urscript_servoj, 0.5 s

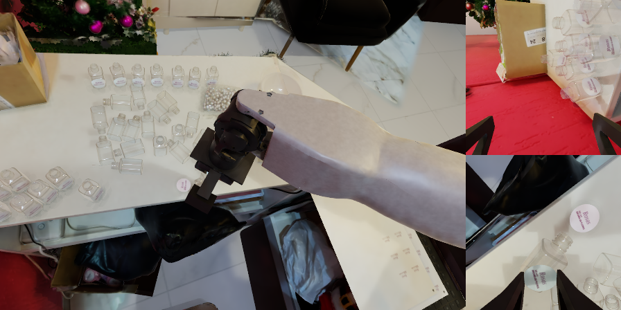R joints -49 -52 76 104 29 -2 77, 490 -191 51, 0 0 -100, 65 76 0, 28. L joints -30 -10 8 -126 -93 -11 27, 444 239 114, 93 0 -37, -37 -1 -93, 89. Camera 330 -54 551, 34 -33 -88, -25 -94 25
servoj([-0.8531, -0.9063, 1.3210, 1.8113, 0.5062, -0.0285, 1.3523]) # right
rq_move(174) # right
servoj([-0.5292, -0.1734, 0.1403, -2.2000, -1.6171, -0.1993, 0.4637]) # left
rq_move(2) # left

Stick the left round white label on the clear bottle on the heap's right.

servoj([-0.9120, -0.9148, 1.4122, 1.8134, 0.6502, 0.5177, 1.2560]) # right
rq_move(188) # right
